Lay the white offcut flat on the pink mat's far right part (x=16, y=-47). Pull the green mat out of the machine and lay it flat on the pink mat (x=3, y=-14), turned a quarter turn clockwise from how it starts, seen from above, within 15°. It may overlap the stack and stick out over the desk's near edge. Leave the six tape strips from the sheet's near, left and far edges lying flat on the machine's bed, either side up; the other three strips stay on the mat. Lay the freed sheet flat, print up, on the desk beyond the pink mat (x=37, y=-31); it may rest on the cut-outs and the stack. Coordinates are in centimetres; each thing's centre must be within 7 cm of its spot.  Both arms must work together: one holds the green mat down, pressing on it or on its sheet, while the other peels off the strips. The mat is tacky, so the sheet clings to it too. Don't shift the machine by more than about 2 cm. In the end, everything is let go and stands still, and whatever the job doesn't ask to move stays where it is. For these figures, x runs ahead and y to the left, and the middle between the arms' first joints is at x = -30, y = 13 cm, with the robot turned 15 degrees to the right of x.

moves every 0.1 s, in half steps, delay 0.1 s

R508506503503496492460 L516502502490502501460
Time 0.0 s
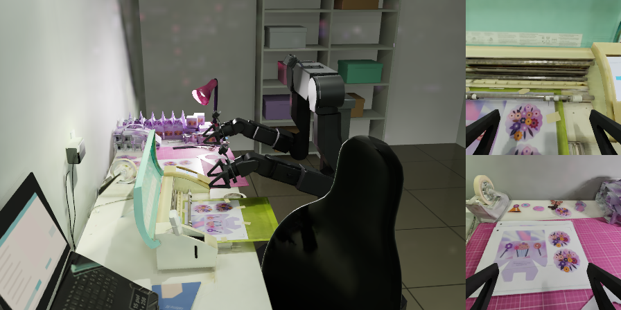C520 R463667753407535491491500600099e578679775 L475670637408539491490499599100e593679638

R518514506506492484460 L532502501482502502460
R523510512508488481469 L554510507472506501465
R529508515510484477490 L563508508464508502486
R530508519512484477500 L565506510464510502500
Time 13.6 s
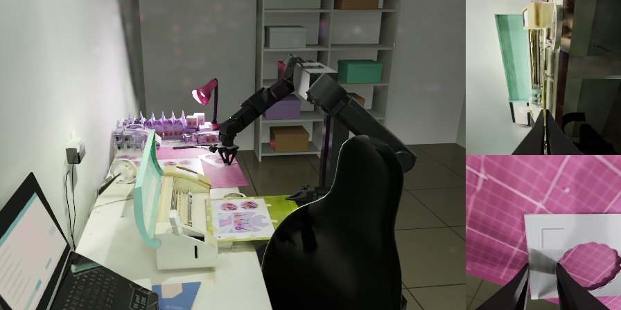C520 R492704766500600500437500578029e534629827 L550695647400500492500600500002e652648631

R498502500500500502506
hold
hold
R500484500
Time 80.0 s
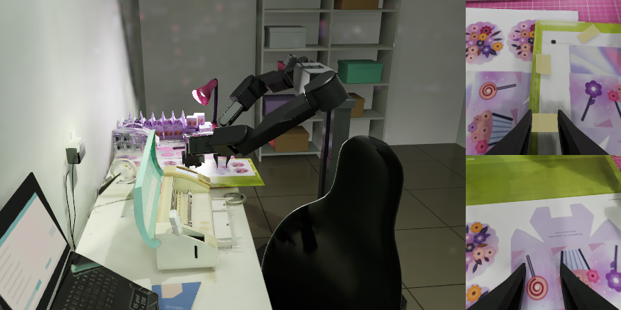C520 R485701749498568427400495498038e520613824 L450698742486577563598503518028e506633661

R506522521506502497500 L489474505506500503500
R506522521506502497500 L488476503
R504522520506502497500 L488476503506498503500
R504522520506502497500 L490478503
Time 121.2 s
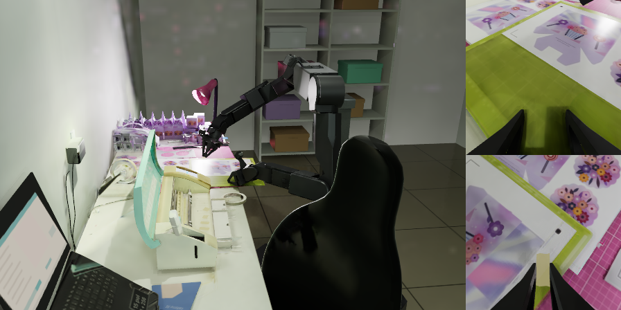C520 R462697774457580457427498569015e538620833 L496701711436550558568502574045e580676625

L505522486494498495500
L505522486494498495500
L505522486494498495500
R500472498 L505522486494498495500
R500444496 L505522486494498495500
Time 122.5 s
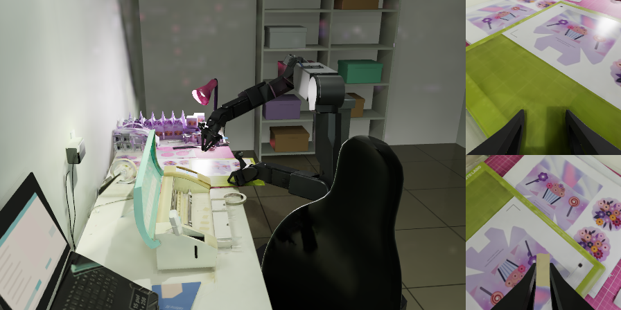C520 R463682753460580454423499564015e534622830 L496701711436550558568502574045e580676625

R510496435502492500500e483536472 L505522486494498495500
R509486410496490502500 L503522486494498495500
R515494433498490500500 L505522486494498495500
R512498441500492500500 L505522486494498495500
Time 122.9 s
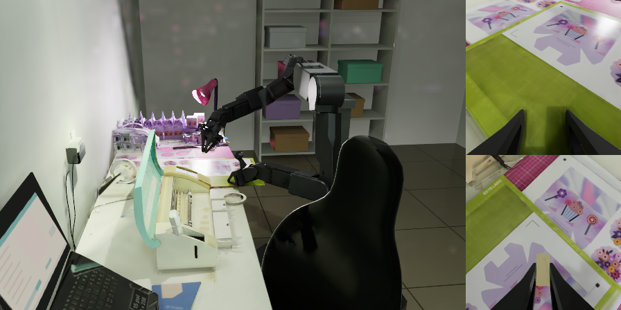C520 R465681743463580453421499561015e530627825 L496701711436550558568502574045e580676625

R508494437502492500500 L505522486494498495500
R510488415498490502500 L503522486494498495500
R513492433498490502500 L505522486494498495500
R512496439500492500500 L505522486494498495500
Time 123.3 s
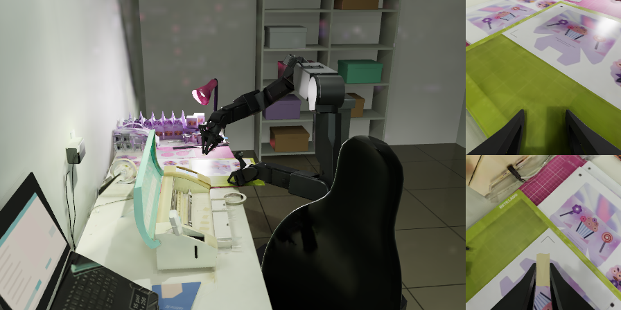C520 R466678730465580451418499558015e525631819 L496701711436550558568502574045e580676625

R508496437502494500500 L505522486494498495500
R511488413498490502500 L505522488494498495500
R515492433498490500500 L505522486494498495500
R512494443500492500500 L505522486494498495500
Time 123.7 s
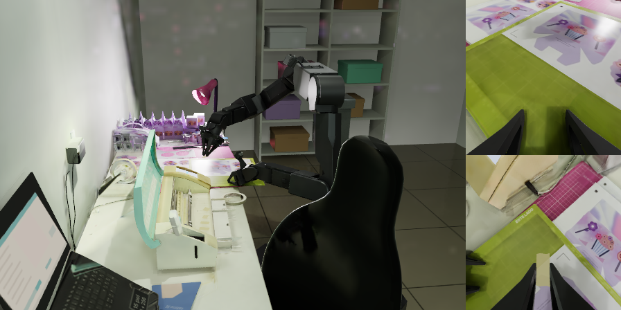C520 R467676720467580450417499555015e520634813 L496701711436550558568502574045e580676625

R508494438502492500500e477528451 L505522486494498495500
R510490417500490502500e470532437 L505522486494498495500
R506494434496494500500 L505522486494498495500
R503498448502496500500 L505522486494498495500
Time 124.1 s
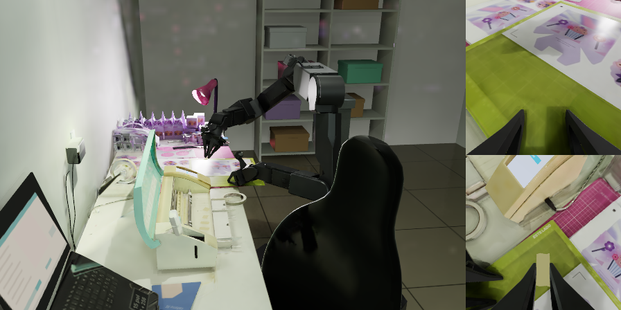C520 R470673706470579447413500550015e515638803 L496701711436550558568502574045e580676625

R502498444504496500500 L505522486494498495500
R506496416500492500500 L505522486494498495500
R506502440500494500500 L505522486494498495500
R499510452502498500500 L505522486494498495500
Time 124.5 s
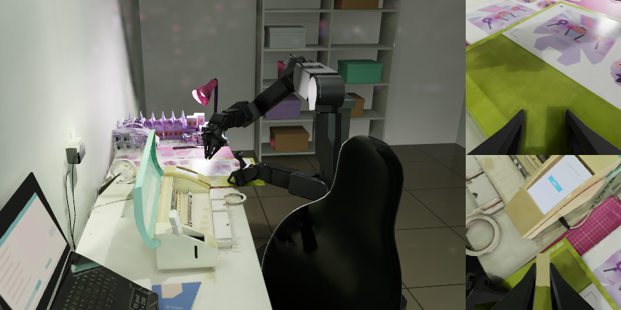C520 R471670694472579446411500546015e510640794 L496701711436550558568502574045e580676625

R497514445504498498500 L505522486494498495500
R500510422 L505522486494498495500
R502506440e486518442 L505522486494498495500
R501514448504498500500e491516447 L503522486494498495500
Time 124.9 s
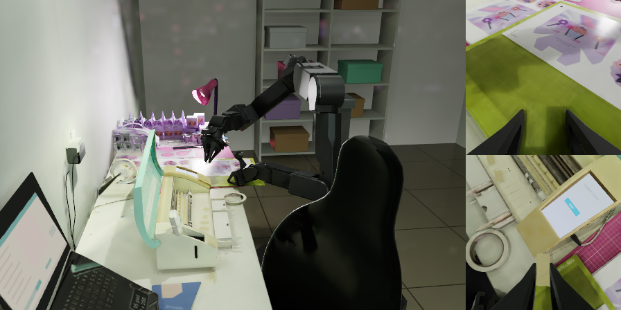C520 R472670683473580446410500544015e507642784 L496701711436550558568502574045e580676625

R496518443504500500500 L503522486494498495500
R500518424502498498500 L505522486494498495500
R504514442 L505522486494498495500
R497514449 L503522486494498495500
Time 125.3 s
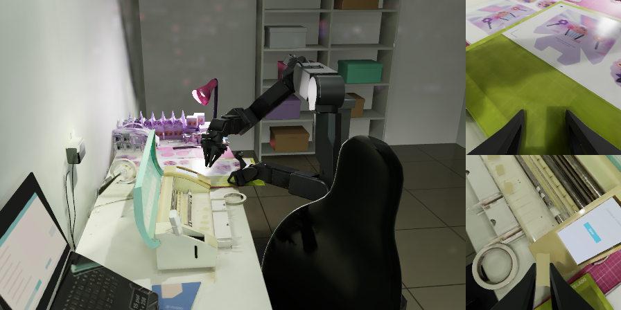C520 R473671671475580445409501542015e504644773 L496701711436550558568502574045e580676625

R494518443504500500500 L505522486494498495500
R500518422 L505522486494498495500
R504512442 L505522486494498495500
R499518450504498500500 L505522486494498495500
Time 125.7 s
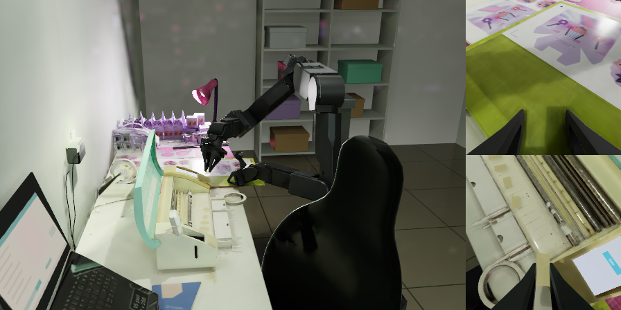C520 R473671659476580445409501541015e503644762 L496701711436550558568502574045e580676625

R494524443 L505522486494498495500
R493524425506498501500e500500420 L505522486494498495500
R504516442 L505522486494498495500
R494532455 L505522486494498495500
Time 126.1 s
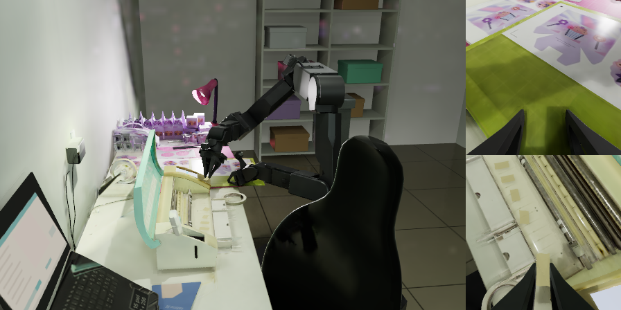C520 R474673647477580445408500539015e502643751 L496701711436550558568502574045e580676625

R482550458 L505522486494498495500
R483564448506502499500 L505522486494498495500
R498544458 L505522486494498495500
R493542471506502501500 L505522486494498495500
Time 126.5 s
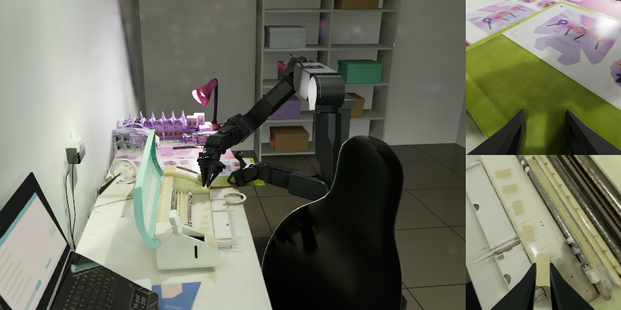C520 R472680639478580444408502539015e503643742 L496701711436550558568502574045e580676625

R486542475 L505522486494498495500
R486548475506502501500e498484460 L505522486494498495500
R497538474e498482462 L505522486494498495500
R496530481506500501500 L505522488494498495500
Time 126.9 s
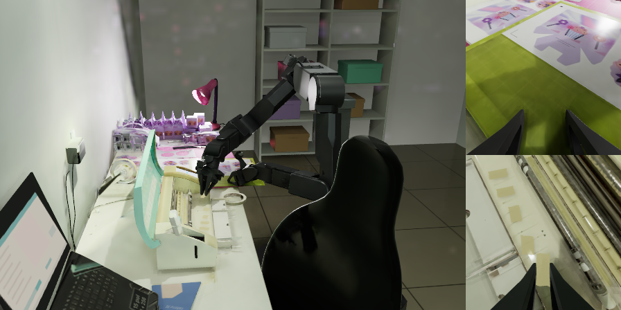C520 R470685635476580444408500540015e503642737 L496701711436550558568502574045e580676625

R497524492 L505522488494498495500
R501524494 L505522486494498495500
R503524494 L505522486494498495500
R503526494 L505522486494498495500
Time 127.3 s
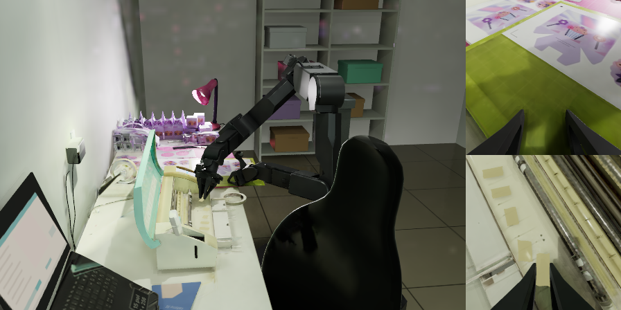C520 R468688633475580445409500541015e503640734 L496701711436550558568502574045e580676625

R505528494 L505522486494498495500
R507530495 L505522486494498495500
R506528497 L505522486494498495500
R506522497e499492490 L505522488494498495500
